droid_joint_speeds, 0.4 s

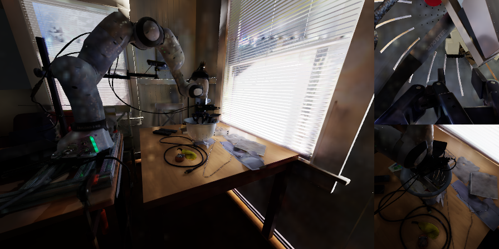R joints 1 41 10 -102 0 146 -64, 659 138 113, 4 13 -99, -95 30 0, 39. Camera 171 -675 387, 40 87 -28, 91 -42 0

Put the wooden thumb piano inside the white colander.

[-0.05, -0.42, 0.00, -0.15, 0.04, -0.26, 0.11, 0.55]
